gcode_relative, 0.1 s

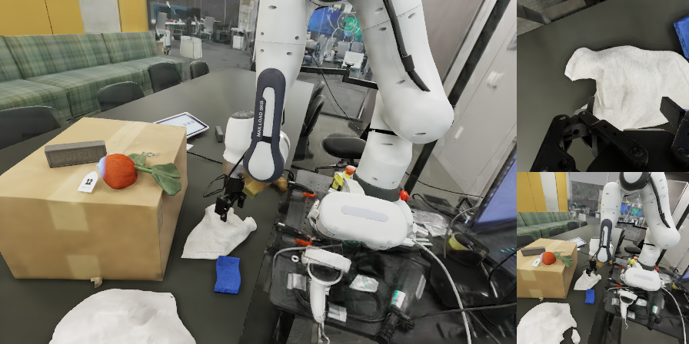R 375 32 84, 0 0 -100, 29 96 0, 84. Camera 192 656 651, 16 -84 -52, -95 -27 15

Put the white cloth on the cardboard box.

G91 G1 X0.0 Y-0.1 Z-11.2 A0.0 B0.0 C0.0 S84.4
